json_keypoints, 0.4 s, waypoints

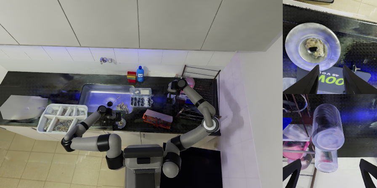R 481 -232 227, 25 -16 -95, 26 96 -10, 89. L 328 219 50, 0 0 -100, -10 99 0, 35. Camera -92 -3 1282, 47 0 -88, -4 -100 -2
{"right": {"points": [451.5, -212.0, 341.2, 467.2, -284.2, 232.0, 495.1, -179.3, 221.2]}, "left": {"points": [328.7, 218.8, 169.8, 325.4, 245.8, 49.8, 331.0, 191.2, 49.9]}}

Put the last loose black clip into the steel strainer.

{"right": {"points": [451.5, -212.0, 341.1, 467.2, -284.2, 231.9, 495.1, -179.4, 221.1]}, "left": {"points": [351.3, 275.6, 163.0, 354.5, 304.3, 43.2, 349.2, 248.5, 42.8]}}
